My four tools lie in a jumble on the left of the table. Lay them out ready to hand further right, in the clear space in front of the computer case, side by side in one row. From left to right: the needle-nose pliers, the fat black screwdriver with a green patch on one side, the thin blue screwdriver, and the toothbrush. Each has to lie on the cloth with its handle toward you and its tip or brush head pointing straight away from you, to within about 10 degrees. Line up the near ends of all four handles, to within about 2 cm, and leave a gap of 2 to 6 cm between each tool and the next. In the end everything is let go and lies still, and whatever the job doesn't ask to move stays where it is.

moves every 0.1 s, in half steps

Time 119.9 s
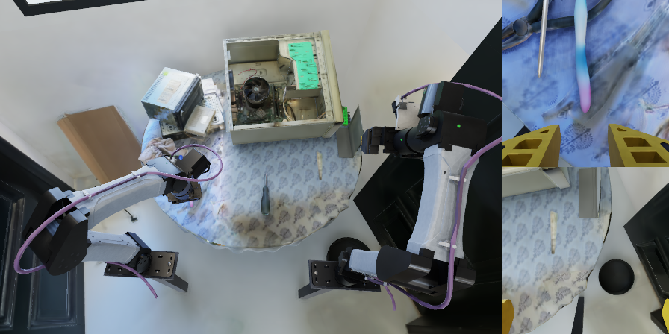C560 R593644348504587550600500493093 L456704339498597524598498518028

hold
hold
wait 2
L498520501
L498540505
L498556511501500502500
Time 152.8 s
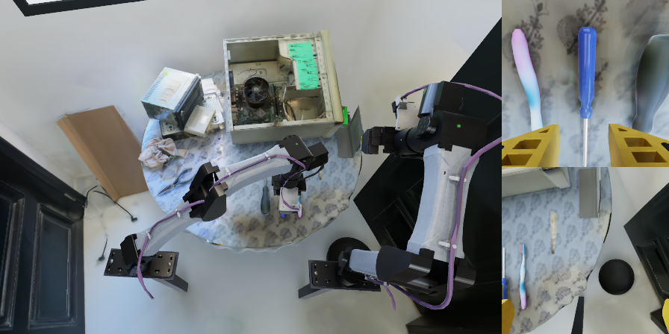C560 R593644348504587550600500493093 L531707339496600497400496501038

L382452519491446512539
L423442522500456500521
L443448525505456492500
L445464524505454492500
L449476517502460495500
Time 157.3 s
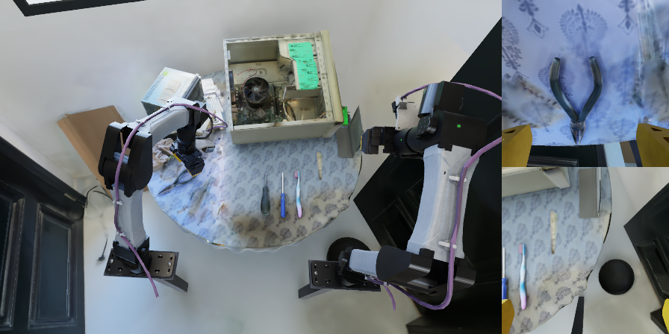C560 R593644348504587550600500493093 L452707364488597477567491427068

L491484505508480504500
L491484505508486504500
L491484505507490502500
L491484505505494502500
L493484505505496502500
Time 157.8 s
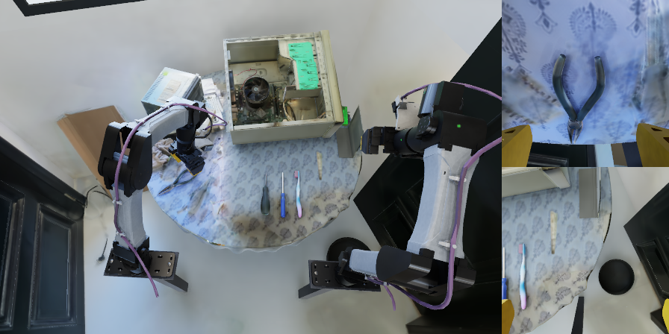C560 R593644348504587550600500493093 L452707364488597477573493432068

L497484503
L499484503
L501486502
L500492500
hold
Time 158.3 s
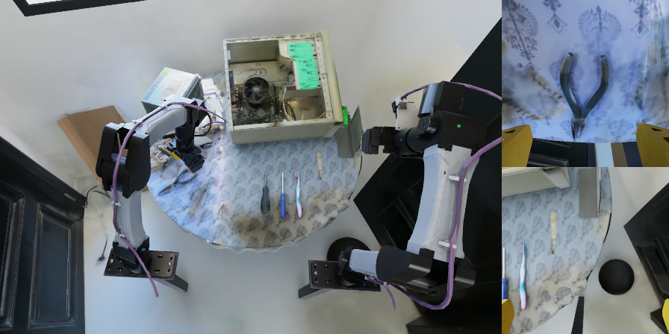C560 R593644348504587550600500493093 L451705365487597480573496432068

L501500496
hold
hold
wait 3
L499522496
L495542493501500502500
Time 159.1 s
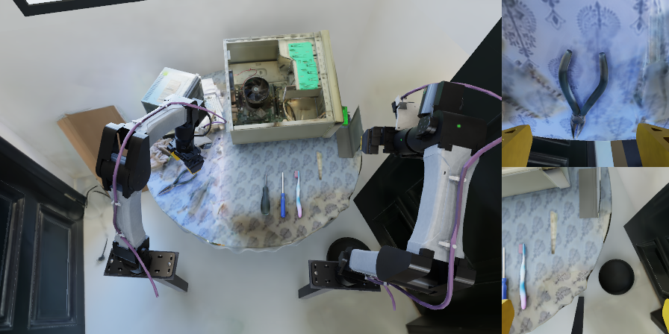C560 R593644348504587550600500493093 L451705365487597479573495432068

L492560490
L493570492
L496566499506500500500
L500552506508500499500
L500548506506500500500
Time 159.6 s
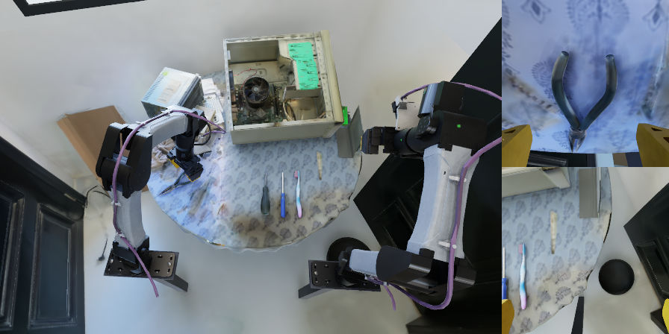C560 R593644348504587550600500493093 L450713362486597478573495432068

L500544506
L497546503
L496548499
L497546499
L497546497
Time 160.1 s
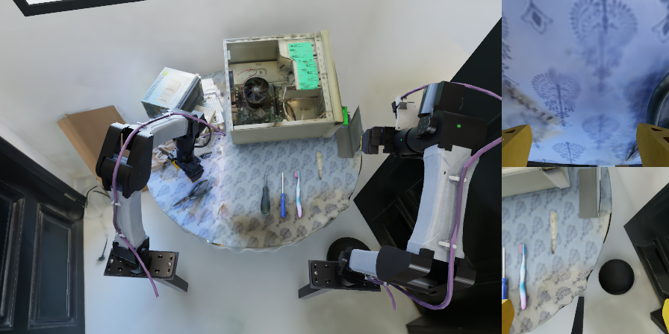C560 R593644348504587550600500493093 L450716363486597480573497432068

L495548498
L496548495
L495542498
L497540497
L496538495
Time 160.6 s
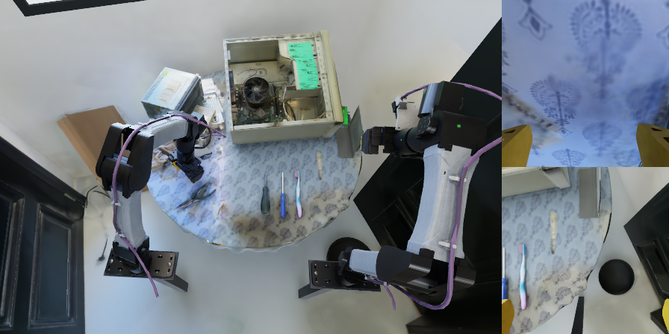C560 R593644348504587550600500493093 L450717363487597482573497432068

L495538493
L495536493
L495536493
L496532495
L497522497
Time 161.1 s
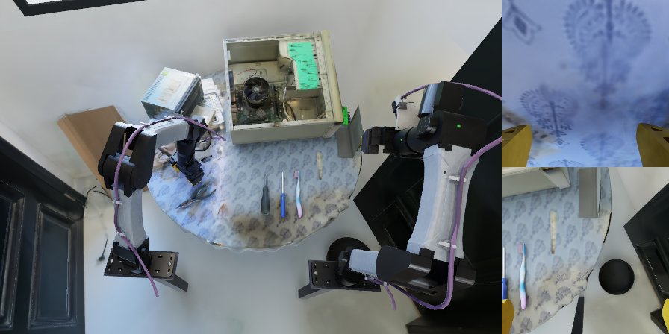C560 R593644348504587550600500493093 L449721362486597480573497432068

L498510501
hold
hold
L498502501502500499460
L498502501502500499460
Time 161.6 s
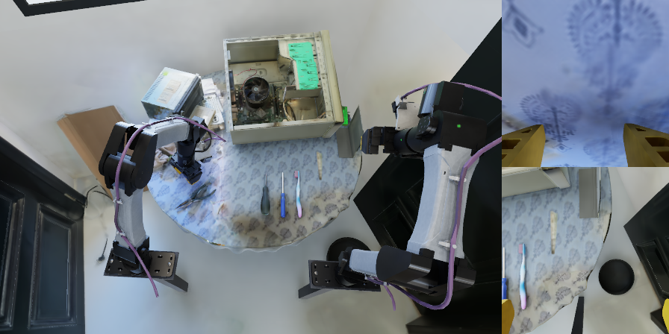C560 R593644348504587550600500493093 L449722362485597481573498432040

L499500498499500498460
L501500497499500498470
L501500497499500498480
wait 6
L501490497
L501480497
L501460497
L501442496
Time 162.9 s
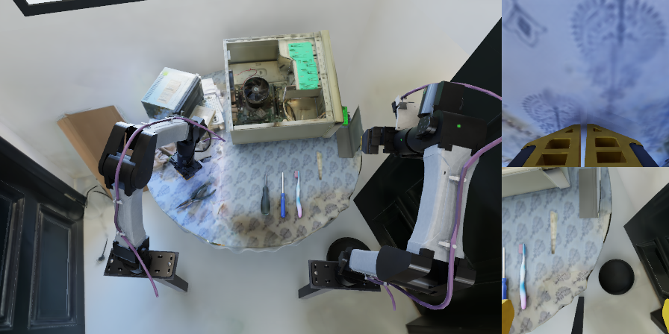C560 R593644348504587550600500493093 L448722362485597481573498432000

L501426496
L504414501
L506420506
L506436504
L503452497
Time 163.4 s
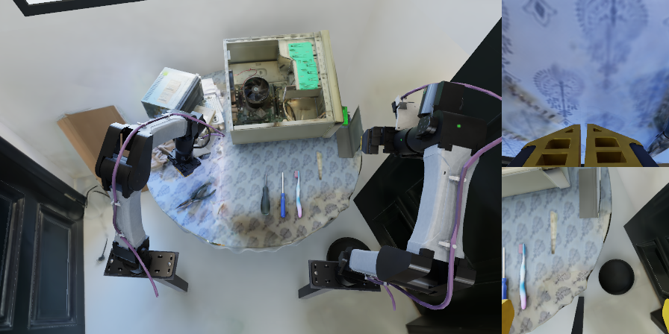C560 R593644348504587550600500493093 L448716362485597480573498432000

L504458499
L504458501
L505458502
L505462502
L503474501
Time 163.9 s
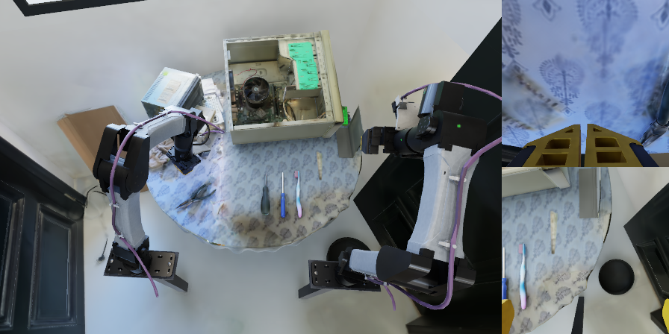C560 R593644348504587550600500493093 L449711362486597481573498432000

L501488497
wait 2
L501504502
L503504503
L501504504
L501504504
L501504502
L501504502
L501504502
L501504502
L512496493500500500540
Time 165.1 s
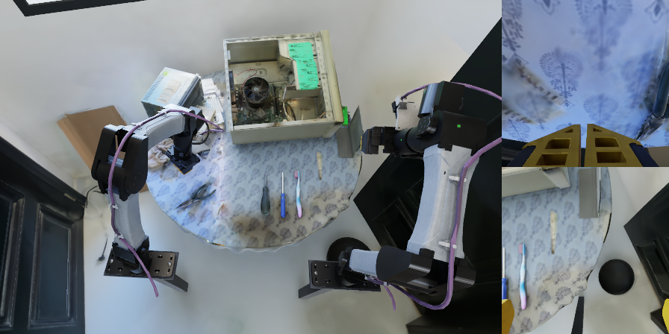C560 R593644348504587550600500493093 L449710362485597480573497432007

L524488485500502500540
L543482467499502503540
L560478448499502503530
L549478453499500503522
L543476455499496503508
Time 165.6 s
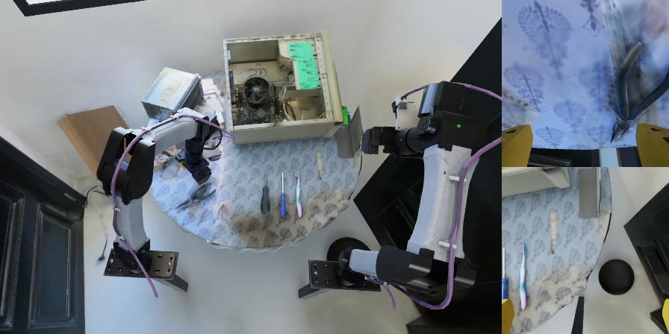C560 R593644348504587550600500493093 L458709357484597482568497427067

L533480456499494503500
L531482457497494503500
L526484465499494503500
L522484473499494503500
L518482481499494503500
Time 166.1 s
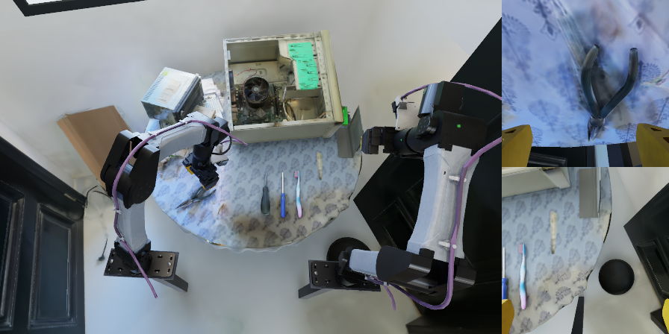C560 R593644348504587550600500493093 L464708352483597481568498427068

L520482484499494503500
L521484486
L516490486497496503500
L514494486498496505500
L513496489496496506500
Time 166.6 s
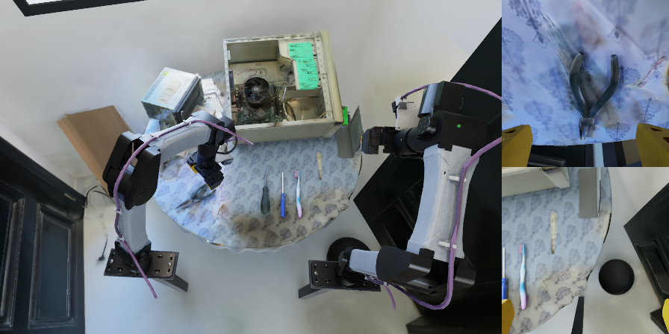C560 R593644348504587550600500493093 L469705352484597483568498426068

L514498491496496506500
L507502491494496506500
L500510489492494507500
L495514487492494507500
L495512487492494507500
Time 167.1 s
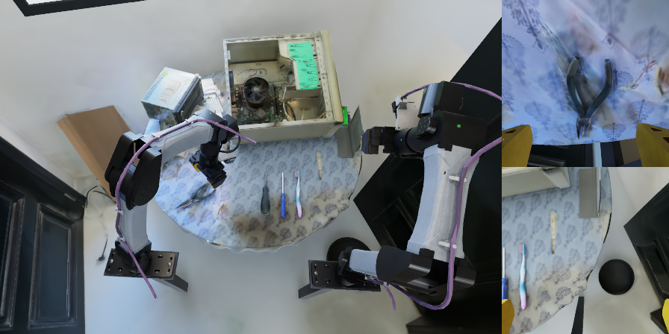C560 R593644348504587550600500493093 L471703352484597484568499426068

L495512487494496506500
L495512487494496506500
L496510489494496506500
L497508491495498504500
L498504494
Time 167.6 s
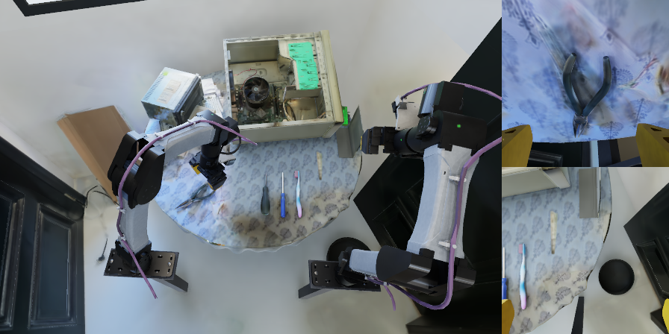C560 R593644348504587550600500493093 L470705351482596481569498428068

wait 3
L496520495
L493538492502500499500
L490556489
L494562496508502497500
L501554508511502494500
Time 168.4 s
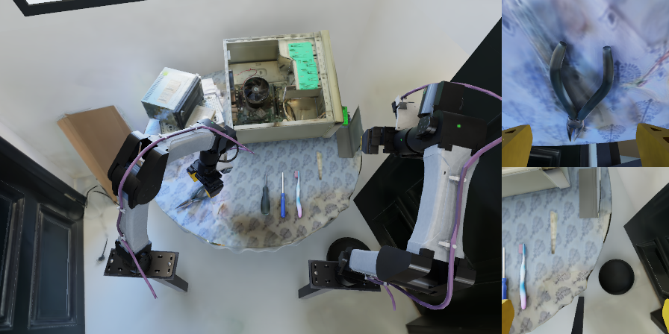C560 R593644348504587550600500493093 L467712346479595477569497428068

L507540514512502491500
L506534517512500493500
L505532515511502494500
L502532512509502495500
L502530510509502495500
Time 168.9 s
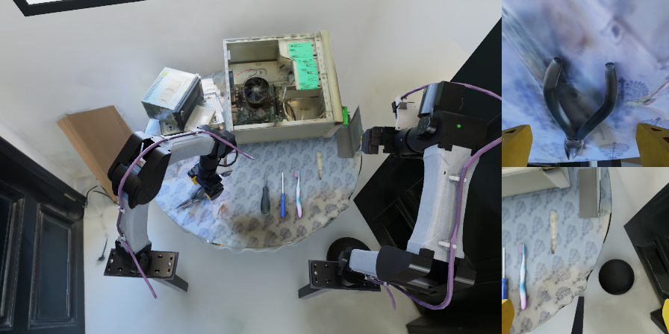C560 R593644348504587550600500493093 L467717346481596479569498428068

L502528510507502495500
L500528511508500497500
L500528511508502497500
L499530509506502498500
L499524509
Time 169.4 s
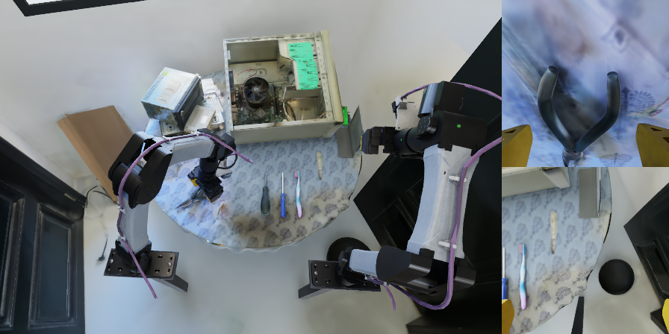C560 R593644348504587550600500493093 L467719346481596479569498428068

L500520511506502498500
L500516511506502498500
L500514511506502498500
L499514509
L499514509
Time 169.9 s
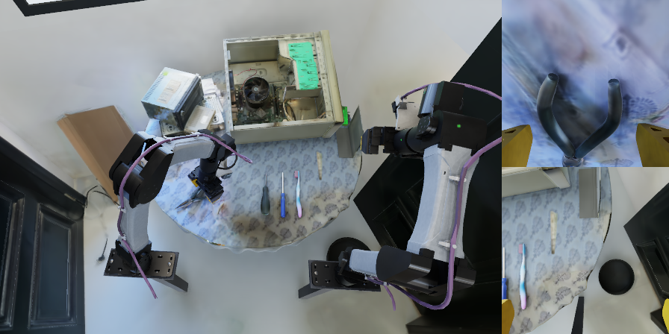C560 R593644348504587550600500493093 L467720346482596480569498428068

L499510509
L499506509
L498504507
L497502503
hold
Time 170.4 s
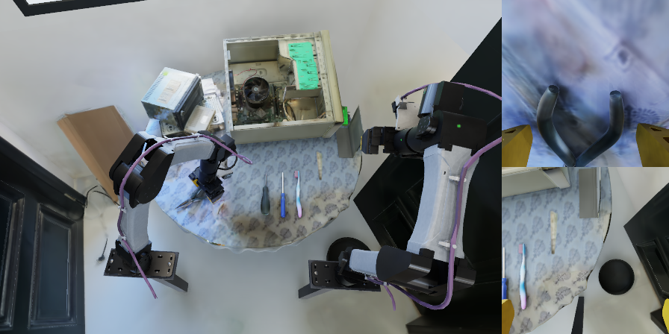C560 R593644348504587550600500493093 L468722347483597482569498428068

hold
L497500499500500500460
L497500499500500500460
L497498499500500500460
L499498498500500500460
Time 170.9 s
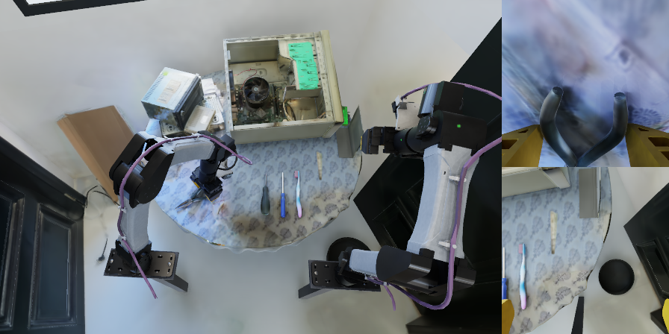C560 R593644348504587550600500493093 L467722347483597482569499427053

L499498498500500500460
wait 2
L499488498
L499480498
L499460498
L499440498
L499426498
L501412502
L504422505
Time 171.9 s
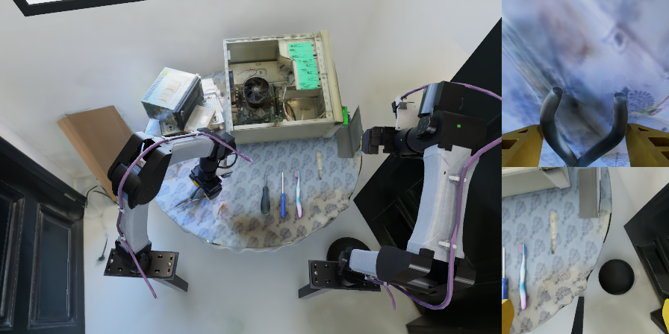C560 R593644348504587550600500493093 L467718347482596481569498427053

L501436502
L499452498
L499458498
L503458501
L503460503
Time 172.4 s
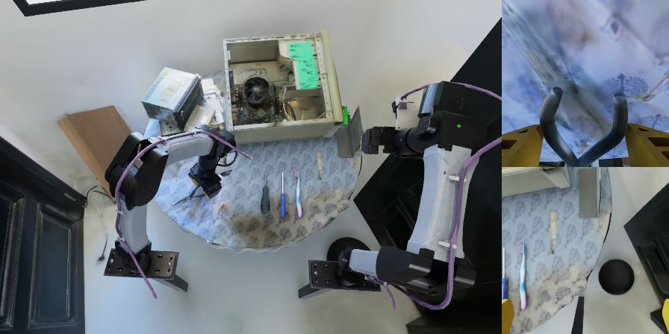C560 R593644348504587550600500493093 L467714346482596481569498427053

L503464503
L501474502
L499488498
hold
hold
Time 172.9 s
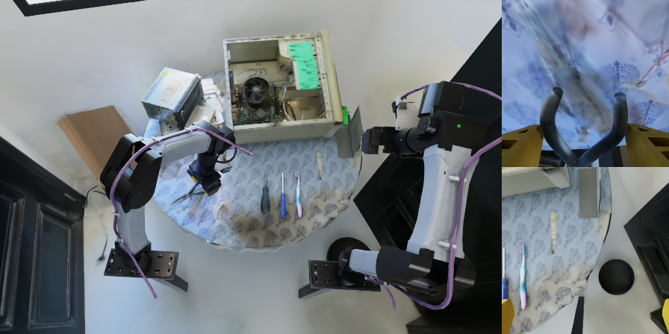C560 R593644348504587550600500493093 L467710347482597482569499427053

L501504502
L501504504
L501504504
L503504503
L503504503
L501504504
L501504504
L501504502
L510502498501516496490
L518502496499532492490
L526500495500546489490
L531500493502552487490
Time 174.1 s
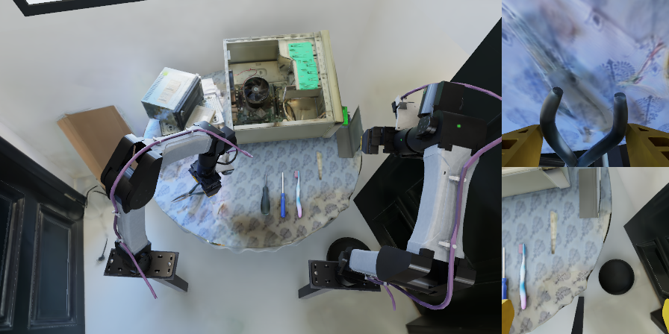C560 R593644348504587550600500493093 L468710346482597482559496419053

L533498492503556484490
L531498493505558483490
L529496492505560483490
L528498488505560485490
L529500485506560487490
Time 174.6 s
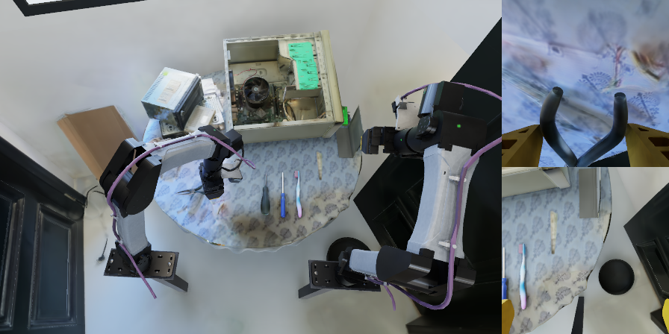C560 R593644348504587550600500493093 L474709344485598489527494404053

L529500487506560487490
L528500490506560487490
L529500492507560489490
L528502490507560489490
L528502490509560488490
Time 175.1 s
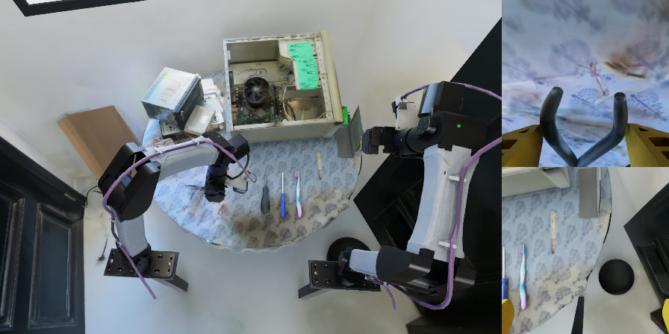C560 R593644348504587550600500493093 L478709342488599495492494401053

L528502490509560490490
L530500494511560490490
L532500495512560491490
L530500495512562491490
L528500496512560493490
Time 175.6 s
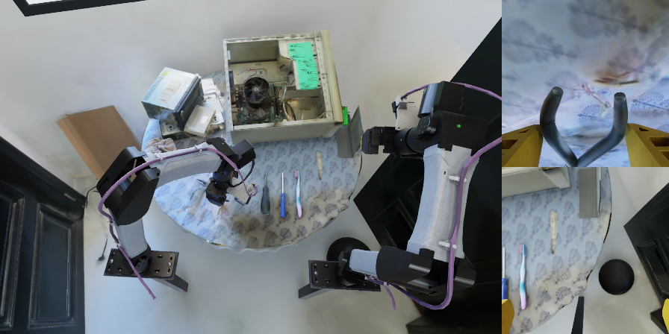C560 R593644348504587550600500493093 L483708339491600501457497410053

L528502494514560493490
L530502495514560493490
L530502495515560495490
L531502497517560494490
L531502497517560494490
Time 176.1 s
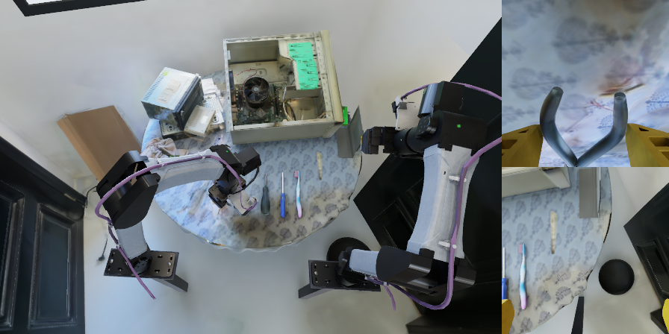C560 R593644348504587550600500493093 L487709337494600507428501431053

L531502497518560496490
L534502500518560496490
L534504500519560495490
L533508499518560498490
L533510499520560497490
